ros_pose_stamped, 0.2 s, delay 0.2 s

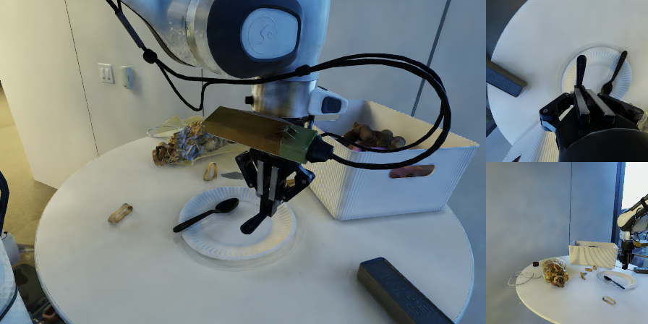R 316 -254 76, 1 2 -100, 17 98 2, 12. Camera -62 -355 346, 83 33 -44, 39 -92 4
pose: {position: {x: 0.3157, y: -0.2542, z: 0.0757}, orientation: {x: 0.087, y: 0.996, z: 0.011, w: 0.005}}
gripper: {position: 0.0116}

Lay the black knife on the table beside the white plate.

pose: {position: {x: 0.3234, y: -0.3204, z: 0.0645}, orientation: {x: 0.028, y: 1.000, z: 0.000, w: -0.001}}
gripper: {position: 0.0000}
